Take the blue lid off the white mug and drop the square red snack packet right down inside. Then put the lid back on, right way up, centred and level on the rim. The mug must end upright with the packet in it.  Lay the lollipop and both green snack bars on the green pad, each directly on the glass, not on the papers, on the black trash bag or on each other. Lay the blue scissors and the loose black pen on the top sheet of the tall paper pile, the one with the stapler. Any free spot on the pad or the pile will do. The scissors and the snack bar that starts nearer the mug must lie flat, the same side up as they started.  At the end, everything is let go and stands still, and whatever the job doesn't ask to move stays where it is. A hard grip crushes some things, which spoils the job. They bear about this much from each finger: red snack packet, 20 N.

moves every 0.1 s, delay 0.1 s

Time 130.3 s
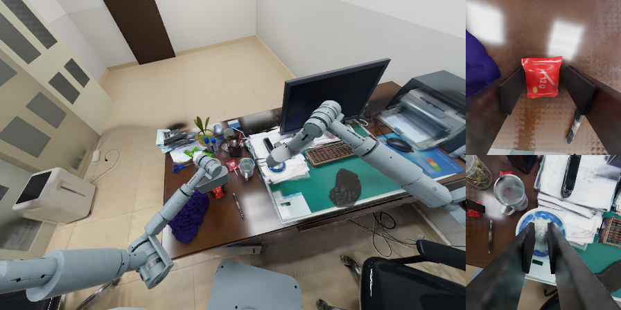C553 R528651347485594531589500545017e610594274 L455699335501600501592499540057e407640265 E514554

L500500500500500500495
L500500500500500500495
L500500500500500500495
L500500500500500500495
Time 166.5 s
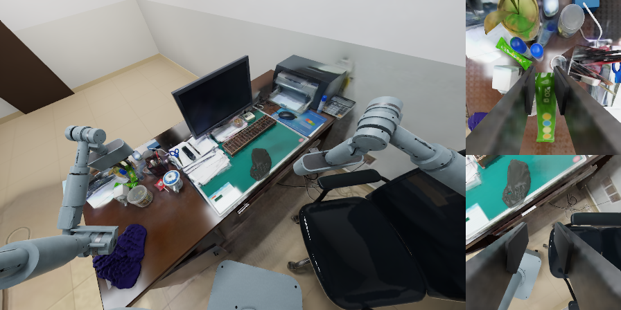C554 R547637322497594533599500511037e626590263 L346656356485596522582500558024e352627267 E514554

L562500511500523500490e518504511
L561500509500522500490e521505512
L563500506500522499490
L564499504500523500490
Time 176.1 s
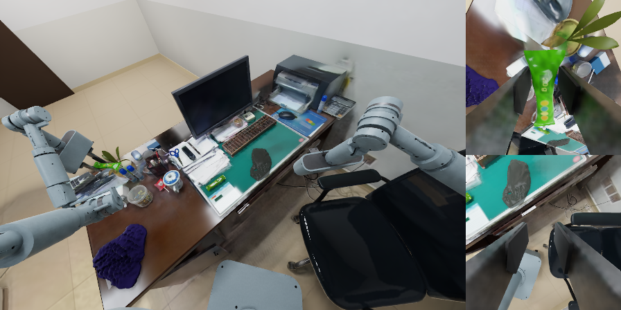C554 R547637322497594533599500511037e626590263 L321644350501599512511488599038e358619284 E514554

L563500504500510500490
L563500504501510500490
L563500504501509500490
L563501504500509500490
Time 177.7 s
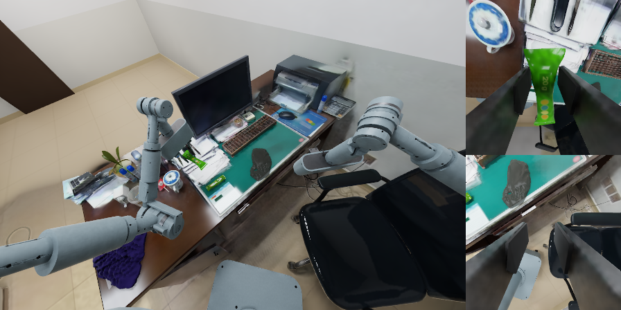C554 R547637322497594533599500511037e626590263 L432648356508599509564488576038e412627284 E514554

L550536501500510500490e503505492
L547541500499510500490e497505495
L544543500499510501490
L543544500499509501490
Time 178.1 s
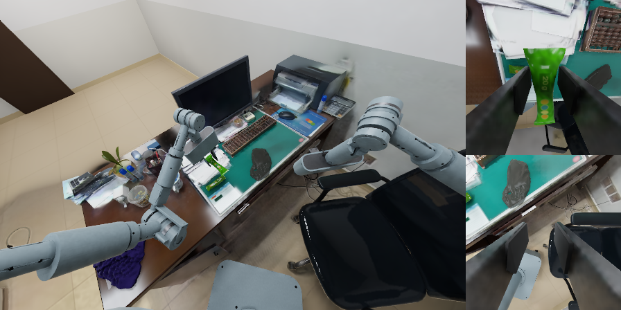C554 R547637322497594533599500511037e626590263 L453665357509599508574488566038e415628281 E514554

L544542500500509500490
L540540500500509500490e499497506
L536539499499509501490e496494511
L520534500500505501490
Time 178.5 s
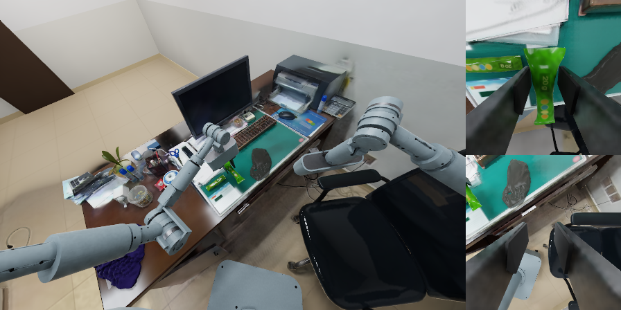C554 R547637322497594533599500511037e626590263 L472684356510599506583488554038e417628281 E514554

L508526501
L502522499
L500517499e490499505
L500509499e490498507
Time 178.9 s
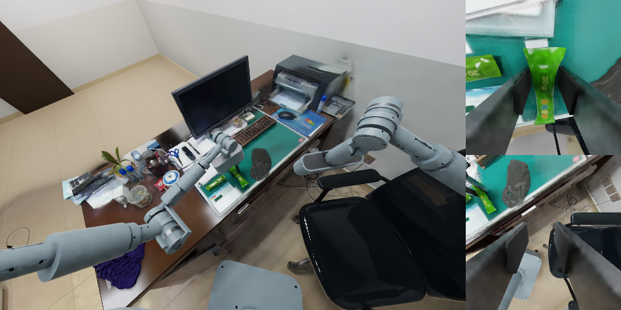C554 R547637322497594533599500511037e626590263 L475692357511599506583488554038e417628282 E514554

L498502501
hold
hold
L500500500500500500514
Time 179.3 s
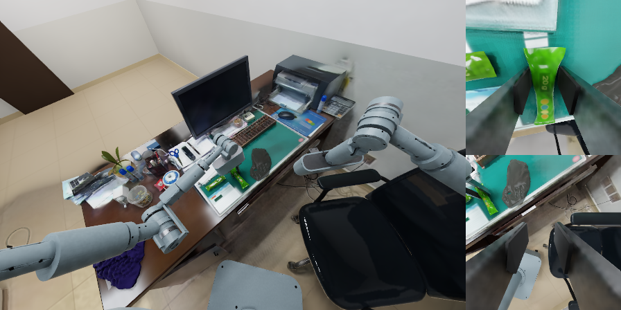C554 R547637322497594533599500511037e626590263 L475694356510599506584488554038e415628283 E514554

L500500500500500500514
L500500500500500500505
hold
hold
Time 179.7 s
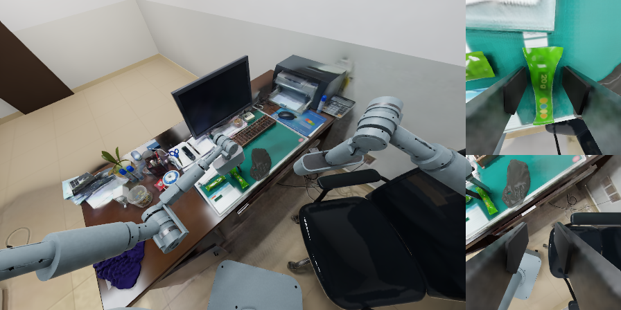C554 R547637322497594533599500511037e626590263 L475694357511599506584487553052e414628283 E514554

hold
L498486499
L495473499
L482464495501498500500
L468458491502496501500
L462459490503495501518e472507497
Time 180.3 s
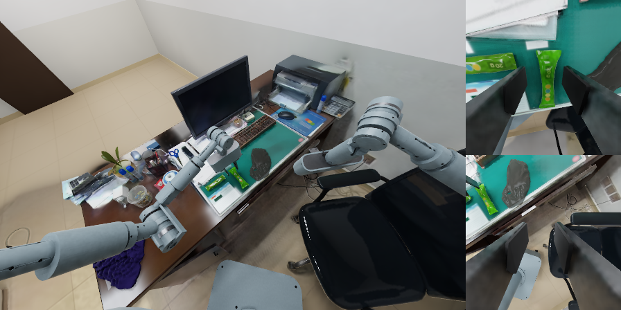C554 R547637322497594533599500511037e626590263 L467679354509599507582488555052e410629283 E514554

L457463487502495501518e470507496
L451467488502495501500
L451469488503495501500
L447478492503495501500
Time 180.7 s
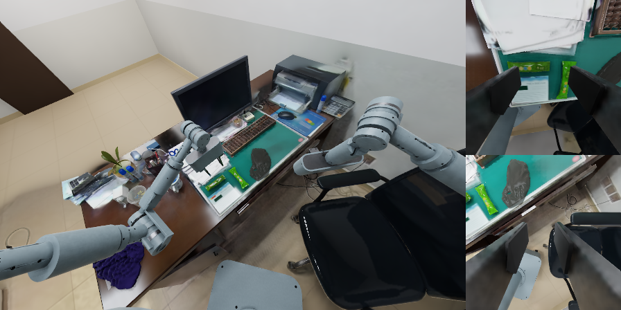C554 R547637322497594533599500511037e626590263 L450665349507599511579488561070e400631281 E514554

L444486495502495501500
L440493498502496502500
L440498501502496502500
L439500504502495502500e474504486
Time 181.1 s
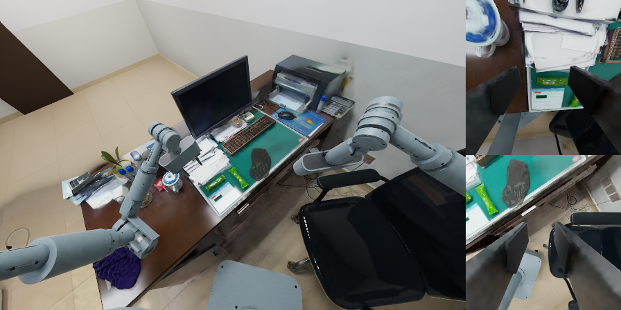C554 R547637322497594533599500511037e626590263 L421660348503599515574488566070e385633276 E514554

L439501507502495502500e477503486
L439504506502494501500
L439506506502494501500
L441514501501495502500
